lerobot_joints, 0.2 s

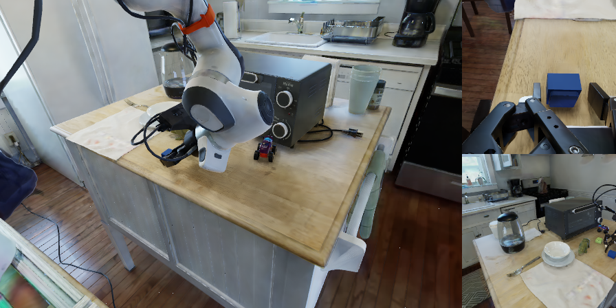R joints -42 36 10 -120 40 112 26, 439 -86 18, -3 82 -57, 100 4 0, 54. Camera 22 -557 413, 70 45 -55, 52 -85 -4
{"j1.pos": -41.8, "j2.pos": 35.8, "j3.pos": 9.6, "j4.pos": -119.7, "j5.pos": 40.3, "j6.pos": 111.8, "j7.pos": 25.9, "grip.pos": 62}

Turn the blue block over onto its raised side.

{"j1.pos": -41.7, "j2.pos": 35.1, "j3.pos": 9.5, "j4.pos": -120.4, "j5.pos": 39.9, "j6.pos": 112.1, "j7.pos": 25.9, "grip.pos": 62}
